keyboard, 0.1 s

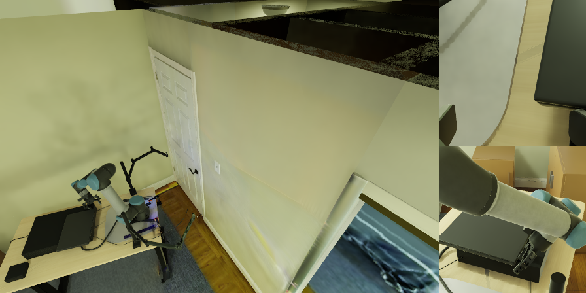R -1154 1671 1174, 54 76 -35, -80 34 -49, 85. Camera 1686, 0 63 78, 100 0 0

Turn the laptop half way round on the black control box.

> d4 s4 e1
